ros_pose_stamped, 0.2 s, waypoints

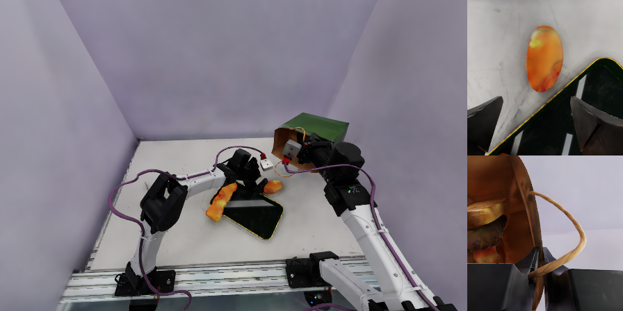R 360 -291 379, 98 20 -8, 12 -16 98, 8. L 362 -137 91, 22 -78 -58, -96 -27 1, 86. Camera -93 -3 819, 65 -3 -76, -4 -100 0
right_pose: {position: {x: 0.3601, y: -0.2911, z: 0.3788}, orientation: {x: 0.515, y: 0.526, z: 0.560, w: 0.379}}
right_gripper: {position: 0.0076}
left_pose: {position: {x: 0.3622, y: -0.1367, z: 0.0915}, orientation: {x: 0.710, y: -0.537, z: 0.362, w: 0.277}}
left_gripper: {position: 0.0858}

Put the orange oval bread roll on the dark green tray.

right_pose: {position: {x: 0.3601, y: -0.2909, z: 0.3830}, orientation: {x: 0.515, y: 0.526, z: 0.560, w: 0.380}}
right_gripper: {position: 0.0000}
left_pose: {position: {x: 0.3603, y: -0.1408, z: 0.0825}, orientation: {x: 0.707, y: -0.548, z: 0.346, w: 0.282}}
left_gripper: {position: 0.0862}
